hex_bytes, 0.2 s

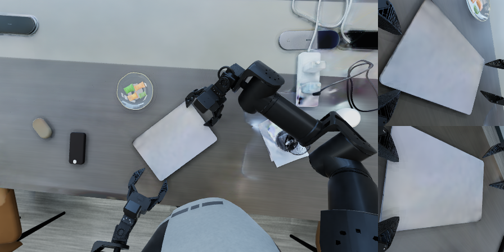R -24 761 18, -47 75 -46, -69 1 72, 92. L -186 763 -214, 32 68 66, 90 1 -44, 92. Camera 787, -6 100 -3, 100 6 0

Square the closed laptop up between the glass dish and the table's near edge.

7A891B7FF9DB7BB5BA0007F680F7F88067EB7FD000
